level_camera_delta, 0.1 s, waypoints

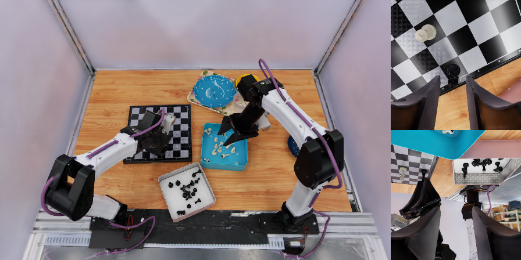R 92 772 421, -39 91 -16, 37 0 -93, 41. L -153 896 439, 22 88 43, 88 0 -47, 32. Camera 958, -1 86 51, 100 2 0

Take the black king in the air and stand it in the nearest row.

R500500500500500500501 L500500500500501500502
